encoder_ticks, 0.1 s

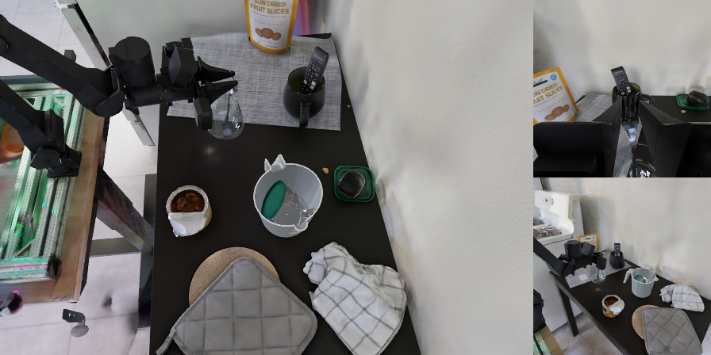R joints 12 85 23 53 -2 7, 392 94 181, 96 25 -14, 23 -96 -13, 16. Camera 432 -410 714, 3 45 -89, 100 -7 0
2190,3012,2313,2655,2024,2133,16

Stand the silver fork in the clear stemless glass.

2190,3069,2293,2735,2023,2130,0
